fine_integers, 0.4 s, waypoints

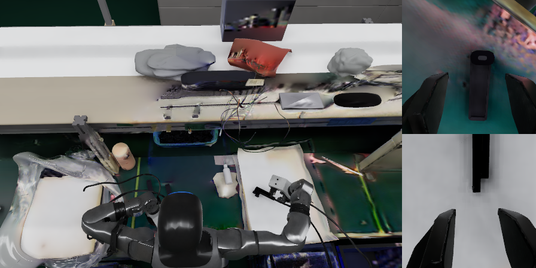R 191 -380 99, 12 19 -97, 85 -52 0, 33. L 125 116 42, -22 -14 -97, -55 84 0, 46. Camera -96 -29 1101, 51 -3 -86, -4 -100 1
19086,-38002,9917,-26290,-14782,-3006,3266,12475,11567,4167,8294,-27684,1079,4637

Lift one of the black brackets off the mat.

19085,-38004,9916,-26293,-14782,-3006,3280,11557,11590,1652,8307,-27533,1003,4600
